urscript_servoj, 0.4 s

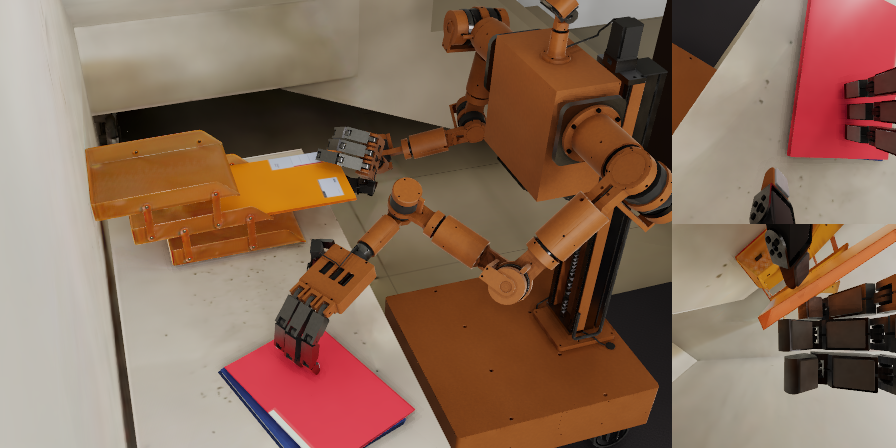R joints 94 -82 -77 -67 -40 -89 -28, 506 -316 116, 84 -54 -12, -9 8 -99, 0, tips -142 -59 122, -122 -83 115, -71 -81 92, -51 -106 78. L joints -134 -91 -41 77 40 -87 108, 658 199 54, -23 -31 -92, 17 92 -36, 115, tips -133 43 140, -208 171 107, -184 201 99, -153 225 96. Torso joints 473. Base. Head 0 42. Camera 1027 1544 1374, -23 -76 -61, -96 29 0
servoj([1.6466, -1.4271, -1.3382, -1.1753, -0.6972, -1.5490, -0.4923]) # right
rq_move(255) # right
set_thumb([-0.142, -0.059, 0.122]) # right
set_index([-0.122, -0.083, 0.115]) # right
set_middle([-0.071, -0.081, 0.092]) # right
set_ring([-0.051, -0.106, 0.078]) # right
servoj([-2.3424, -1.5819, -0.7125, 1.3499, 0.6895, -1.5159, 1.8870]) # left
rq_move(14) # left
set_thumb([-0.133, 0.043, 0.140]) # left
set_index([-0.208, 0.171, 0.107]) # left
set_middle([-0.184, 0.201, 0.099]) # left
set_ring([-0.153, 0.225, 0.096]) # left
set_torso([0.473])
set_base([0.000, 0.000, 0.0000])
set_head([0.0008, 0.7322])

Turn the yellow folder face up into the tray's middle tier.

servoj([1.8372, -1.4167, -1.3585, -1.0008, -0.7530, -1.5170, -0.5005]) # right
set_thumb([-0.141, -0.060, 0.121]) # right
set_ring([-0.052, -0.106, 0.078]) # right
servoj([-2.2379, -1.6573, -0.6002, 1.4982, 0.8468, -1.8147, 1.8617]) # left
rq_move(16) # left
set_index([-0.209, 0.170, 0.102]) # left
set_middle([-0.186, 0.201, 0.094]) # left
set_ring([-0.155, 0.225, 0.090]) # left
set_base([0.000, 0.000, 0.0001])
set_head([0.0000, 0.7307])
